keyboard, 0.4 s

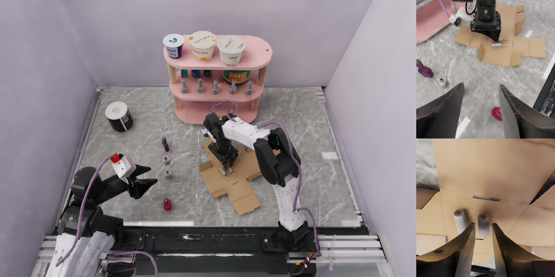R 74 940 482, 0 100 1, 81 0 58, 24. L -187 740 345, 80 17 57, 58 -1 -81, 47. Camera 966, 0 84 54, 100 0 0

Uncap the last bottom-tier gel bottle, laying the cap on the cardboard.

R> d5 r27 s7 i1 j1 x1 L> x1
